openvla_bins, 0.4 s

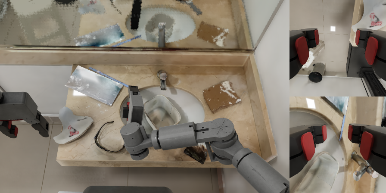R -64 1 1287, -10 -41 91, 13 -91 -39, 71. L -463 144 1088, -1 48 88, 100 1 1, 106. Camera 1155, 1 -48 -88

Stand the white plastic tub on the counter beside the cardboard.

136 137 97 128 128 128 232 128 128 128 128 128 128 255
